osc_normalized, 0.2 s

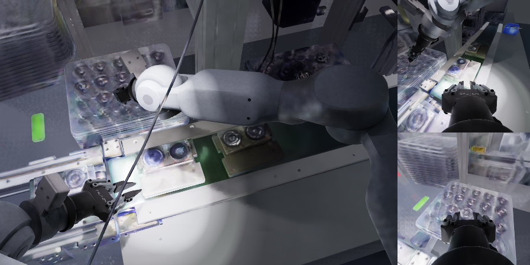R 746 106 40, 67 25 -70, 35 -94 1, 43. L 435 133 69, 33 -70 -64, -90 -43 0, 21. Camera 120 76 778, 50 -15 -85, -28 -96 0

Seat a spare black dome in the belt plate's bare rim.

[-0.140, -0.067, 0.038, 0.011, -0.002, 0.065, 0.35, 0.000, 0.000, 0.000, 0.000, 0.000, 0.000, 0.61]
